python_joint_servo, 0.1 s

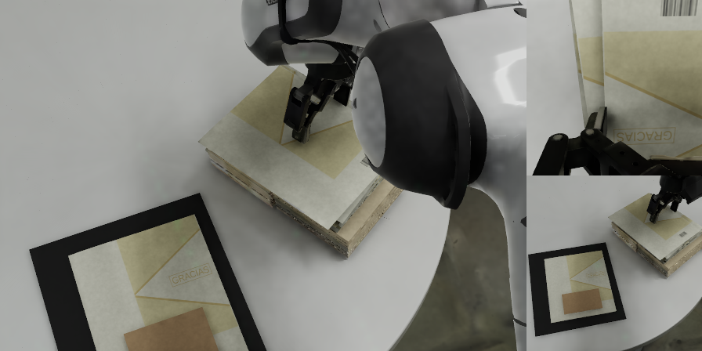R joints -1 56 2 -84 6 137 -44, 684 19 82, -8 9 -99, -64 76 12, 88. Camera 1 217 1032, 54 -9 -84, -17 -98 0
arm.servo_j([-0.024, 0.985, 0.033, -1.469, 0.106, 2.390, -0.766])
arm.gripper.move(0.088)

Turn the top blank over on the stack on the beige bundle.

arm.servo_j([-0.008, 0.916, 0.030, -1.575, 0.103, 2.436, -0.752])
